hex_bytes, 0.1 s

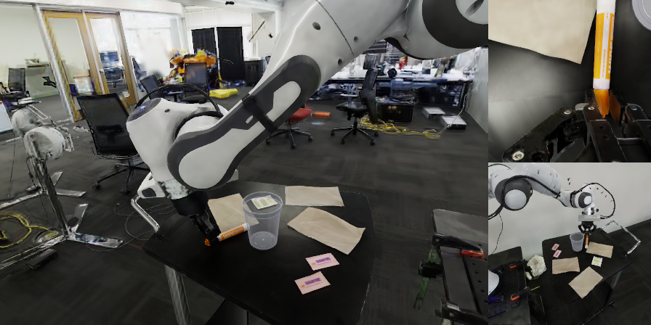R -101 433 523, 22 96 17, 57 2 -82, 16. Camera 456, -2 42 91, 100 5 0

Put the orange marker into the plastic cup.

81F7DE749800719800FFD
